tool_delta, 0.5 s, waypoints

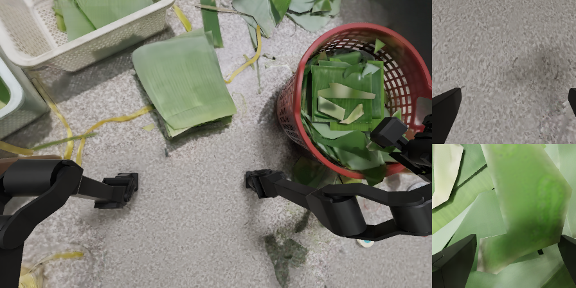R 515 427 0, 17 98 13, 79 -6 -61, 64. L -243 376 -470, -2 64 -77, -100 0 2, 86. Camera 673, 12 99 2, 99 -12 0

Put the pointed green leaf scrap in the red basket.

R525465531506491493496 L500500500
